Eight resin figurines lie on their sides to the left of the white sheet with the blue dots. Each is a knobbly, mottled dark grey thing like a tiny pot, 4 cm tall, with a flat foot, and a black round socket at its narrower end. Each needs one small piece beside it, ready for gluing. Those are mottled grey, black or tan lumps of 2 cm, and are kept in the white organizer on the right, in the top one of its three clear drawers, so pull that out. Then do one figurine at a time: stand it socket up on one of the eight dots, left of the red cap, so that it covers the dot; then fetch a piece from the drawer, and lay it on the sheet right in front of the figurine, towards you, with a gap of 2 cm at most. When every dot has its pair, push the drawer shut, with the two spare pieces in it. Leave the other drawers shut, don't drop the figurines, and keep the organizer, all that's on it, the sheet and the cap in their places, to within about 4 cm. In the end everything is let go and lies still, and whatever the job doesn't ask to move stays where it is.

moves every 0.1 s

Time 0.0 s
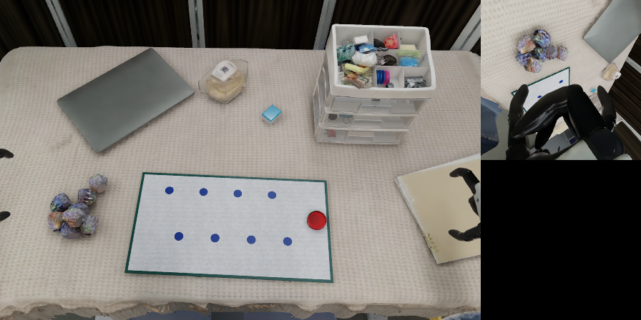C561 R599675325455580540502456590097e614601250 L392671331549578539508451587097e378600254

R496500505500503507500 L505507500496504499493
R493499510499506515500 L510514500492508498492
R489499514499510523500 L513519500487514498487
R488499516499513528500 L514521499483518497490
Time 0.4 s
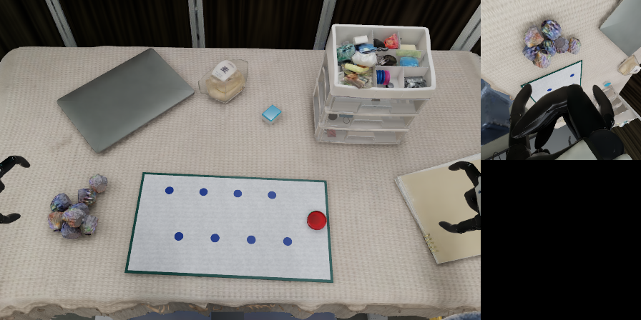C561 R596674329442567546523460589097e614603251 L397677331558579520518463591083e379597259

R486499518499515533500 L515523500479521499485
R486499519499515535500 L516525500477522501489
R485499519499515535500 L517526500477522503485
R485499518498515535500 L517527499477522503490
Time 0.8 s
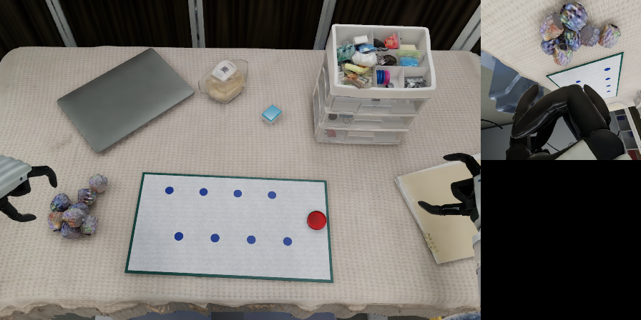C561 R591673337428534560557481580097e613607252 L403687331559577476545493589061e383592273

R485499518498515536500 L516524500480519504500
R485499519499515535500 L516523500483517505500
R484499519499515535500 L513521499487512503500
R484499519498515536500 L512521499491509503500
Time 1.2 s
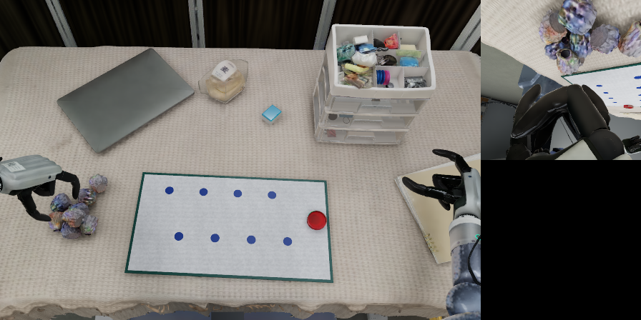C561 R586673344435498576575517564097e612611255 L409696331548571449561515578058e390595286

R484498518498515536500 L507513498496505502500
R484498519499515536500 L503505500
R484499519499515536500
R484499519498515535500
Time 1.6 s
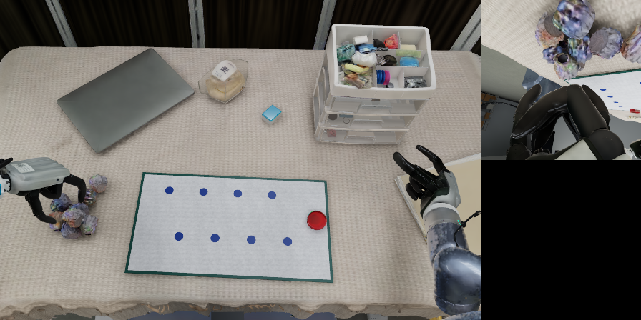C561 R582672352462472588568557547097e611614258 L410698331545571446563517576058e391597288

R484498519498515535500
R485497520499515536500
R486498520499515535500
R487498521499515534500
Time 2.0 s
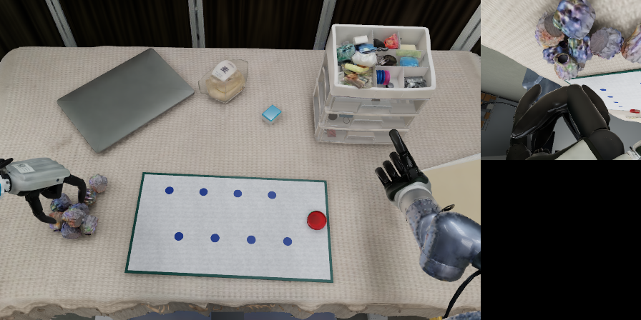C561 R577671360501464593540586533097e608618263 L410698331545571446563517576058e391597288

R486498527499511527500
R485497533500508520500
R490497533500504510500
R493498530500501503500
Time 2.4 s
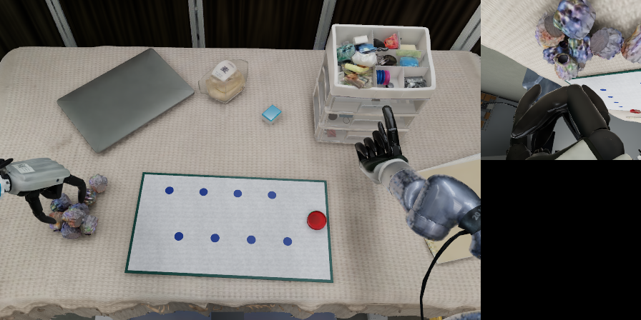C561 R573671372518467593522593529097e605619271 L410698331545571446563517576058e391597288

R499499518
R498499506
hold
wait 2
R500500508
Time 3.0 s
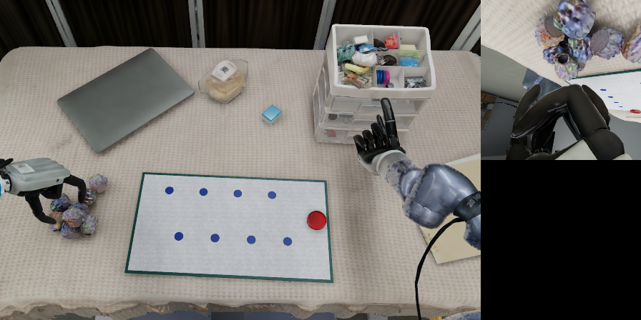C561 R572671375518466592522593529097e603619275 L410698331545571446563517576058e391597288

R500500515
R501498517
R500498516
R501499510500500500495
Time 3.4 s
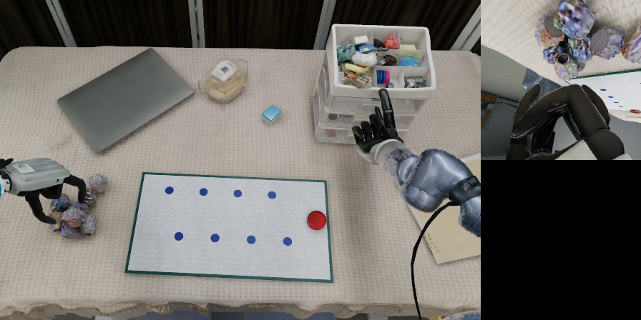C561 R572671381518467593522593529097e602618279 L410698331545571446563517576058e391597288

R500499504500500500495
R501499501500500500495
R501498501500500500495
R501499501500500500495
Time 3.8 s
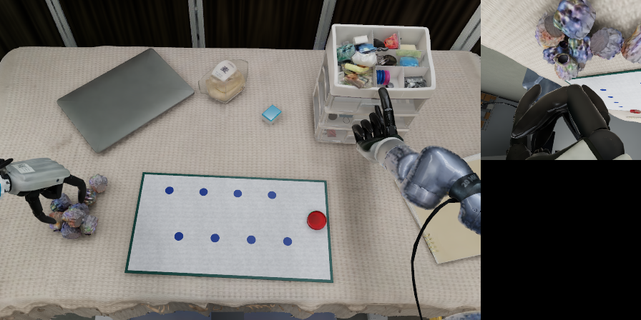C561 R572670382518467593522593529089e601618279 L410698331545571446563517576058e391597288

R500499501500500500495
R500499500500500500495
R500500499500500500495
R500499495
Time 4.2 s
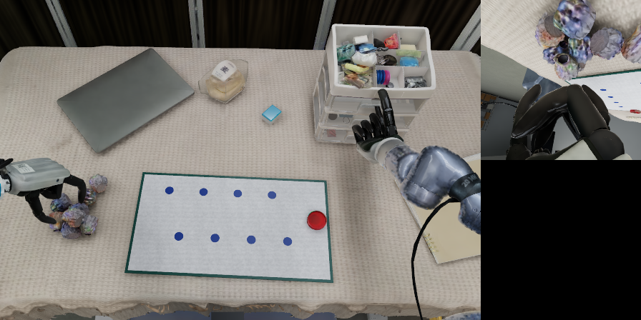C561 R573671381518467593522593528081e602618278 L410698331545571446563517576058e391597288

R500498490
R500498481502500500500
R500499474
R499501467504500499500
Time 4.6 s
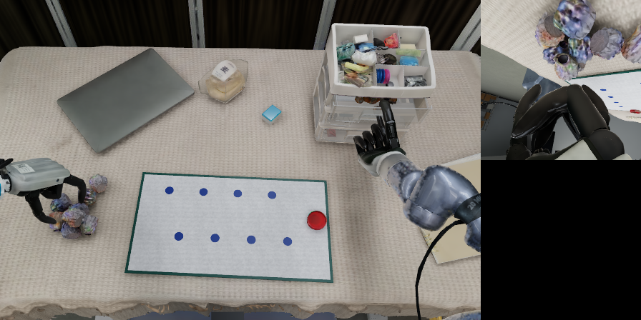C561 R572670373518465592522593531080e604621271 L410698331545571446563517576058e391597288

R499501463507500499500
R499502462508500500500
R499502463507500500500
R500502467506500500500
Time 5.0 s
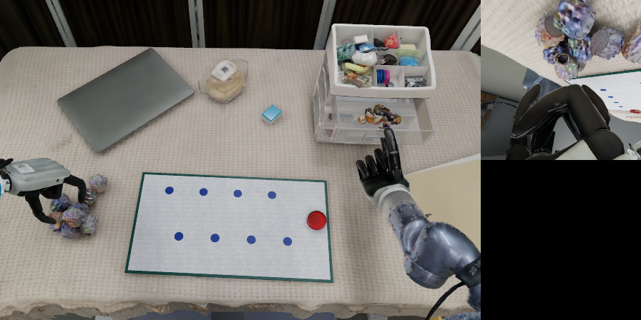C561 R572671358517456588523589540080e604629254 L410698331545571446563517576058e391597288

R499501471506500500500
R499501476505500500500
R499501481504500500500
R499500487503500500500
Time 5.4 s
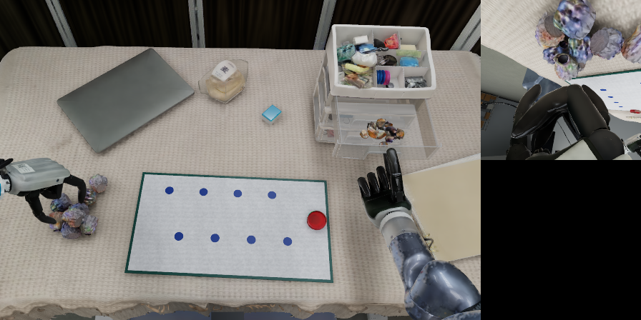C561 R572672349517450585523586546080e602633242 L410698331545571446563517576058e391597288

R499500490
R499501494501500501521
R499502497501500501521
R500505496500501500510
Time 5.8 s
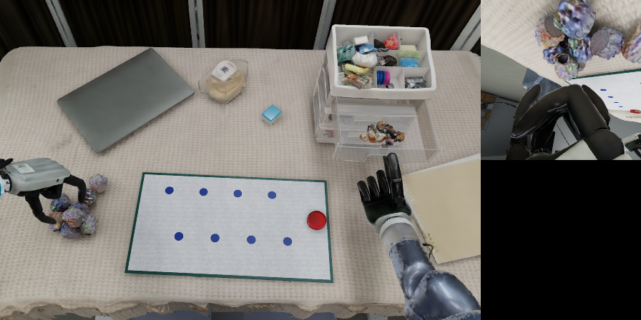C561 R571672347517448584523585547090e600634237 L410698331545571446563517576058e391597288

R500508494
R500507485
R500504477
R500502483
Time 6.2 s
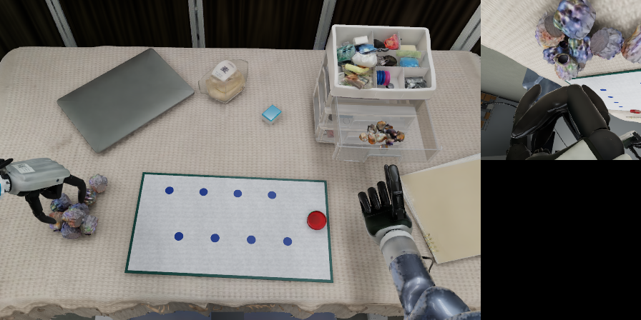C561 R572673341517449584524585547091e599634232 L410698331545571446563517576058e391597288

R500501494
hold
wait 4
R501501497501496493496 L500509500
R503501494502491485500 L500518499
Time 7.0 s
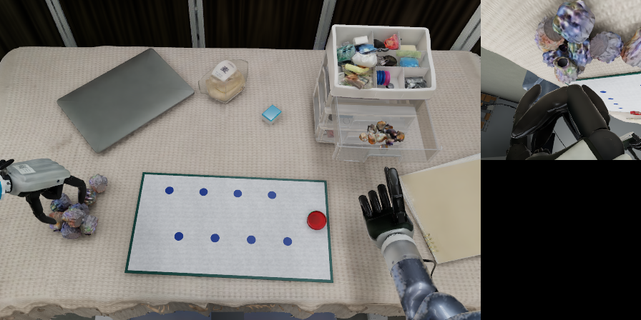C561 R571673340510447584527583549091e599632230 L410701331545571446563517575058e392599288

R507502492502487474494 L502523498
R508501492503484468495 L502522500
R510500492503482465490 L502516501
R511500492503481462492 L502511501
